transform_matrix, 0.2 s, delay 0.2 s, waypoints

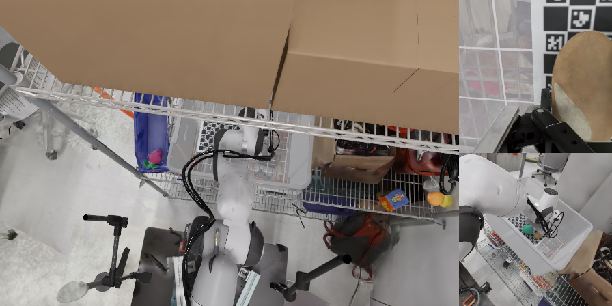R 805 -67 30, 15 -11 -98, -3 99 -11, 61. Camera 324 -40 1328, 28 5 -96, 17 -99 0
matrix: -0.988 -0.034 0.148 0.805 -0.050 0.993 -0.107 -0.067 -0.143 -0.113 -0.983 0.030; gripper: 0.061

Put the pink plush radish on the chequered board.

matrix: -0.985 -0.019 0.169 0.813 -0.040 0.992 -0.121 -0.067 -0.165 -0.126 -0.978 0.038; gripper: 0.076
